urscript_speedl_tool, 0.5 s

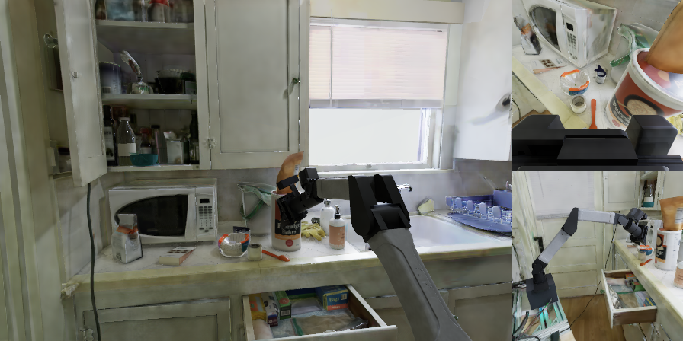R 109 303 896, -56 52 65, 70 -14 71, 38. Camera 449, 0 11 99, 100 1 0

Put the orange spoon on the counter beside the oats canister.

speedl(in_tool([-0.001, 0.000, 0.002, 0.00, 0.01, -0.01]), a=5)
rq_move(125)
